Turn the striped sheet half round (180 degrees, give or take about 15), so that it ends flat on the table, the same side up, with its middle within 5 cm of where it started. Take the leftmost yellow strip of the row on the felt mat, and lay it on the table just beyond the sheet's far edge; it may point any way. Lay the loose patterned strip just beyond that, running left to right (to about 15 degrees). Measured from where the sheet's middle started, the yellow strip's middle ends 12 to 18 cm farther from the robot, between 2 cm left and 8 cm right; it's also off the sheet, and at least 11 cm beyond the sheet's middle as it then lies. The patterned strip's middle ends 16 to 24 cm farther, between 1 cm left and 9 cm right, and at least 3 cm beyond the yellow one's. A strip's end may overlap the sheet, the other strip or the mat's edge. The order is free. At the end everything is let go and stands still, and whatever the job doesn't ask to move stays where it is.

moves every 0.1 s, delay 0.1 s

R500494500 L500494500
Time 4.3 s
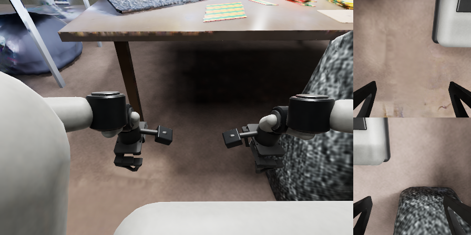C545 R558619321498600499496501600089e616531270 L471617321501600500501500400089e416530267

R502487501 L500487501
R501470501 L501471499
R502456503 L501457500
R503449505e494461485 L500449503e506462484
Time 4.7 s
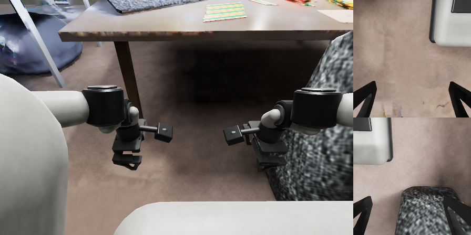C545 R557612320498600497496502600089e616527268 L471611320501600498501498400089e416526265

R504451503e493460483 L499451501e508461483
R505463505 L498462504
R505475506 L497474506
R502490501 L498490500
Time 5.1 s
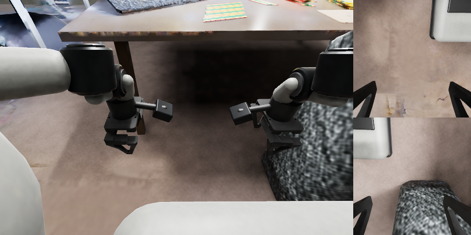C545 R558596321499600499496501600089e614515263 L471594321501600500501500400089e418514260

R501495501e497493497 L499497499e503494497
R501497501e497494498
R503498503 L499498502
R501499503 L502498502
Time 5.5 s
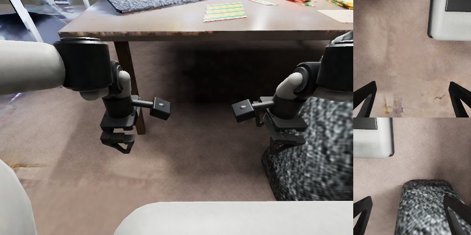C545 R558594320499600498497502600089e613513262 L470593320501600499502499400089e418512259

R501500502 L501499502
hold
hold
hold
hold
